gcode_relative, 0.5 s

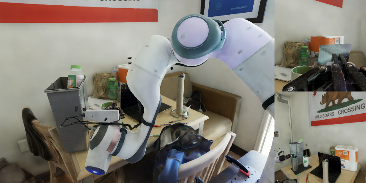R 624 236 240, 78 -58 23, -60 -80 0, 7. Camera -58 507 586, 80 -48 -36, -52 -85 -3

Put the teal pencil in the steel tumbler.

G91 G1 X-0.1 Y-0.8 Z-2.8 A-0.1 B-0.2 C0.1 S24.2
